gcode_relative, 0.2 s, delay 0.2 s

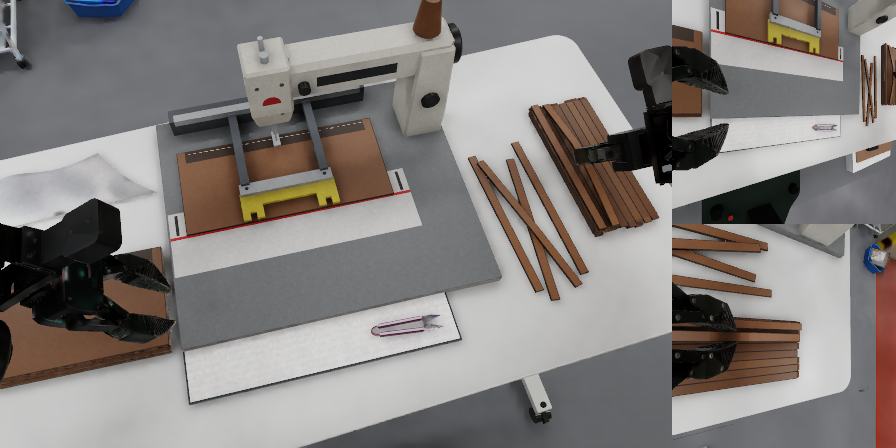R 591 -420 45, 54 2 -84, 4 -100 0, 13. L 443 259 137, 0 -54 -84, -100 -1 0, 40. Camera 148 106 834, 46 -11 -88, -23 -97 0

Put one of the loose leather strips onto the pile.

T1 G91 G1 X0.5 Y-0.3 Z-0.2 A0.0 B0.0 C-0.1 S24.0
